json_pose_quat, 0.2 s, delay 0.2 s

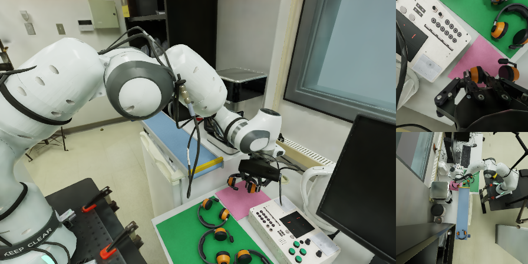R 664 -226 96, -2 2 -100, -40 92 3, 35. Camera 106 -503 697, 59 64 -50, 73 -68 -1
{"arm": {"position": [0.664, -0.226, 0.096], "rotation": [0.009, 0.203, -0.979, -0.014], "gripper": 0.035}}

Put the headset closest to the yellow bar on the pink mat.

{"arm": {"position": [0.675, -0.227, 0.038], "rotation": [0.004, 0.198, -0.980, -0.002], "gripper": 0.000}}
